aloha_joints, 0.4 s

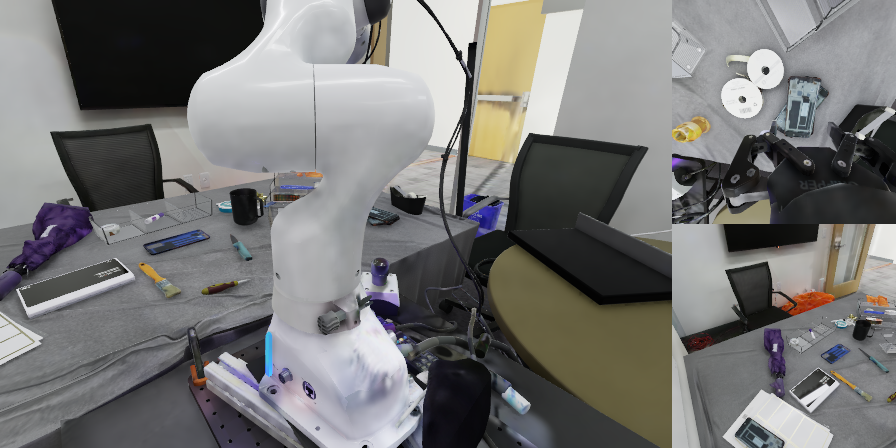R joints -34 46 -20 -84 19 128 105, 460 -552 109, 1 0 -100, 23 -97 0, 88. Camera -315 224 433, 72 -58 -38, -63 -78 0
[-0.601, 0.810, -0.352, -1.472, 0.336, 2.236, 1.829, 1.00]

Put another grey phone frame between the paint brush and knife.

[-0.619, 0.949, -0.349, -1.375, 0.377, 2.263, 1.861, 1.00]
